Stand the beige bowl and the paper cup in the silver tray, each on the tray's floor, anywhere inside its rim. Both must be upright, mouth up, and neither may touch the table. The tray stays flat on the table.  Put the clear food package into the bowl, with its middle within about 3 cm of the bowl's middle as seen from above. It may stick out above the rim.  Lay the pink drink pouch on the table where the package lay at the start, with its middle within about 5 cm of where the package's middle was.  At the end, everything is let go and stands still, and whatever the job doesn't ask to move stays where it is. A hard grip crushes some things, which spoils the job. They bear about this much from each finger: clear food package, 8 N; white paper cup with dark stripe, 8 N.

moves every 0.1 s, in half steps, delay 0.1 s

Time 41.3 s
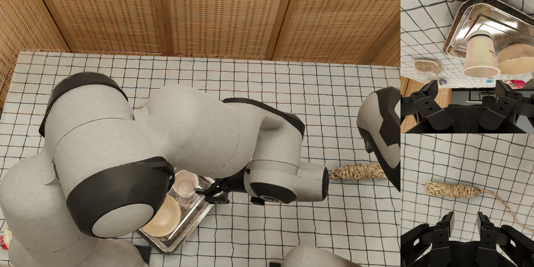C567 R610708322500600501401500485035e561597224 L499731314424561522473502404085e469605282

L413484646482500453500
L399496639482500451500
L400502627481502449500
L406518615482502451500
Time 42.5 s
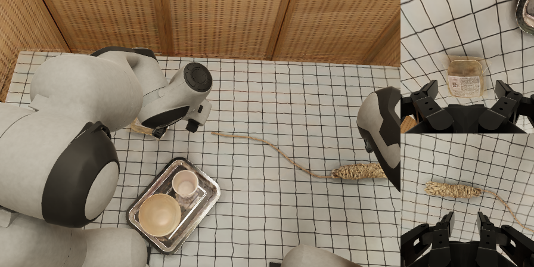C567 R610708322500600501401500485035e561597224 L471744356467594513465501406085e450599279

L497528518498492498500
L497518520498492498500
L497516518498492498500
L497516516498492498500
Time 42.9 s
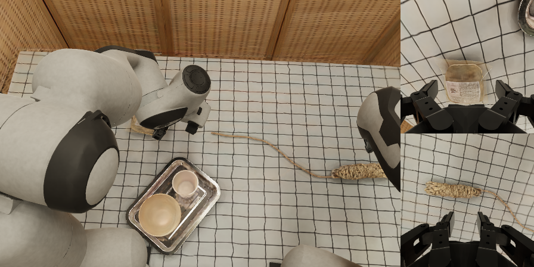C567 R610708322500600501401500485035e561597224 L471745356468594513465501406085e450601282

L497518514498492500500
L497518512498492500500
L496516508
L496510504
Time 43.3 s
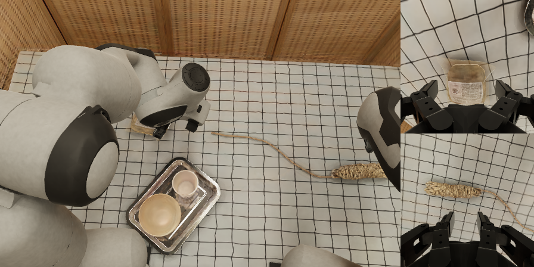C567 R610708322500600501401500485035e561597224 L471747358468594511468501405085e449601284

L496504502
L498496500
L498492500
L500492498
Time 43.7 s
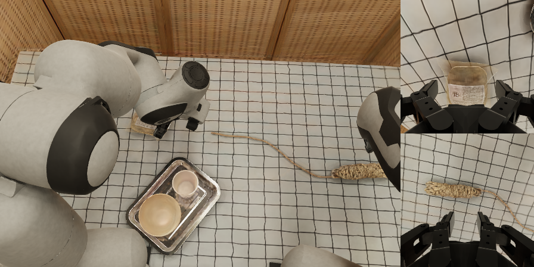C567 R610708322500600501401500485035e561597224 L470749358468594510469500405085e449602287

L500492496
L500494496
L500494496
L500494496
L500494496
L500494496
L500494496
L500496496
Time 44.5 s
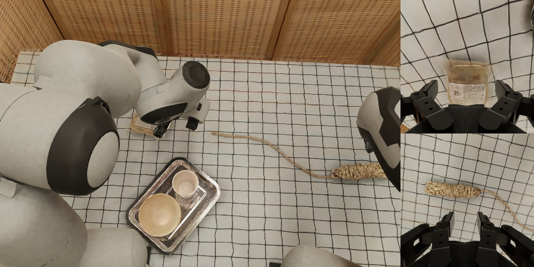C567 R610708322500600501401500485035e561597224 L470748359467594511469500405085e449602287

L500498494
L500500494
L500502494
L500502498
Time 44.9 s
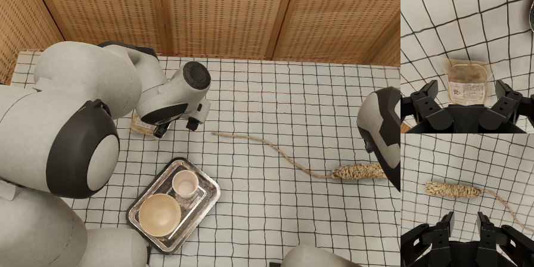C567 R610708322500600501401500485035e561597224 L470747358467594511469500405085e449602286

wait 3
L494510506500502498500
L491520510500504498500
L479548513
L471576515
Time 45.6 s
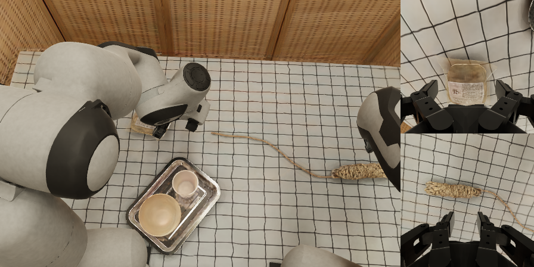C567 R610708322500600501401500485035e561597224 L469748358466593512468500405085e449602286

L463578516496502494500
L459572516494500492500
L463552520496500494500
L469534526498500494500
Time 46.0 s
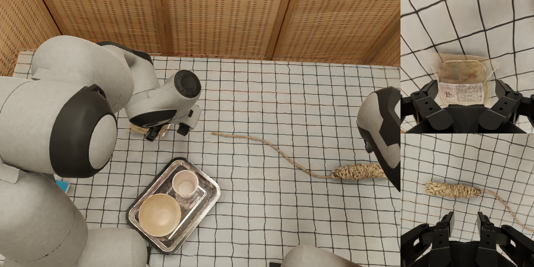C567 R610708322500600501401500485035e561597224 L463755359466593512467500406085e447604291

L479522525
L485520523
L493520520
L497520518
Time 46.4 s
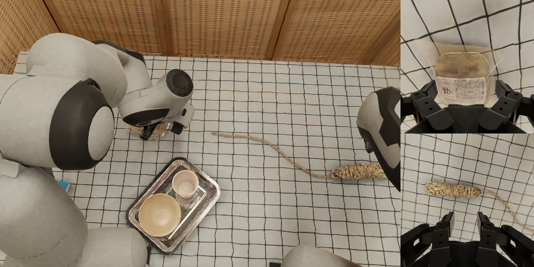C567 R610708322500600501401500485035e561597224 L459756360466593512468500405085e446605293

L499520518
L501520516498502494500
L501520516498502494491
L499520514498502496491
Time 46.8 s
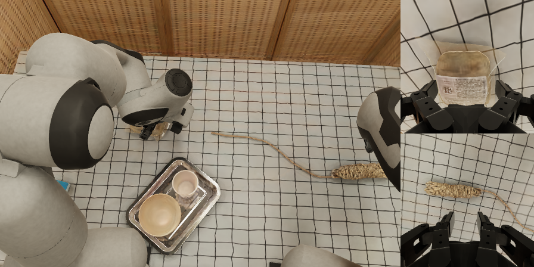C567 R610708322500600501401500485035e561597224 L459756361467593512468501405085e445606294

L498516510498502498491
L500510506
L500508502
L502504498
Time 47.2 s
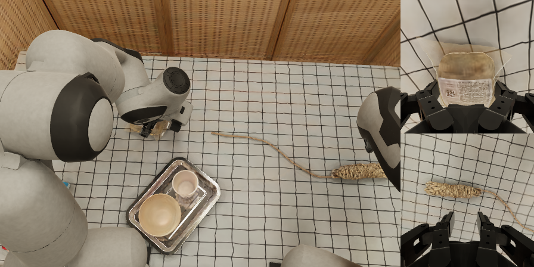C567 R610708322500600501401500485035e561597224 L459758362467594512467501406076e445607296

hold
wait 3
L500488498
L500478500
L500452498
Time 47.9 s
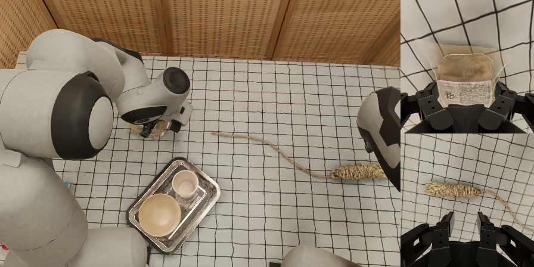C567 R610708322500600501401500485035e561597224 L459759362468594512466500406076e445607296

L500426498
L500410498
L496400494
L491412484
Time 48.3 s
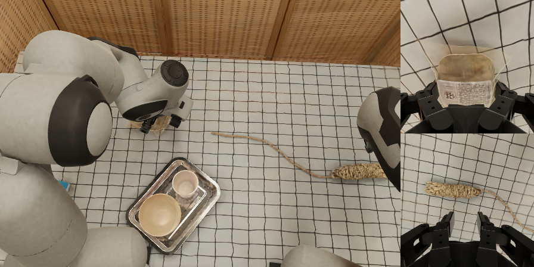C567 R610708322500600501401500485035e561597224 L460752365470595512465501406076e445605292

L489430475500496506500
L489452471498496506500
L491466470498496506500
L491476472498496504500
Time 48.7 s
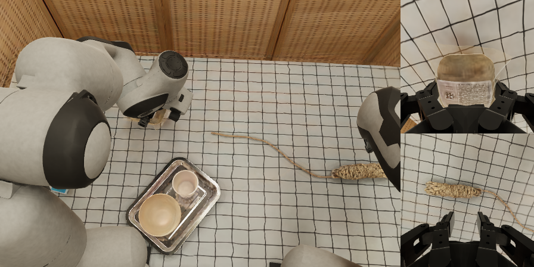C567 R610708322500600501401500485035e561597224 L460746366470595513465502406076e446602286

L493478472498496504500
L493478474498496504500
L493476476498496504500
L493476480
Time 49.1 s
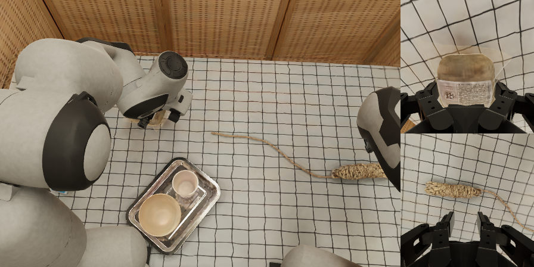C567 R610708322500600501401500485035e561597224 L460746364470595512465500406076e446601285

L493478488
L496484494
L498492498
hold
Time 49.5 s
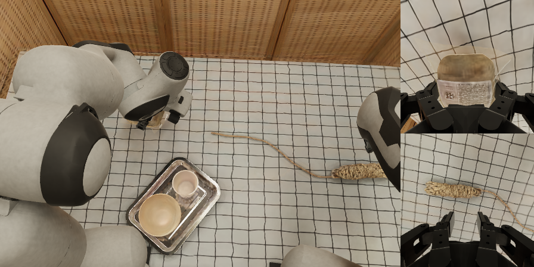C567 R610708322500600501401500485035e561597224 L459743362468594512466500406076e447600281

L500506502
L502508502
L502506504
L502506504
L504506504
L504506504
L504506504
L504506504
L502506504
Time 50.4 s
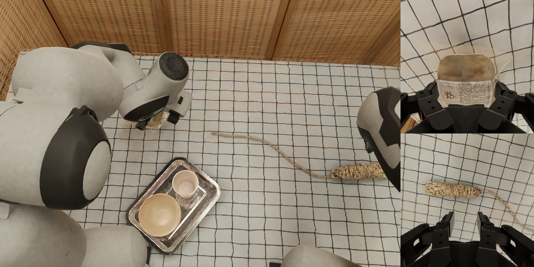C567 R610708322500600501401500485035e561597224 L458743361468594511466500406076e447600281

L502504506
L502502506
L502500506
L500500506
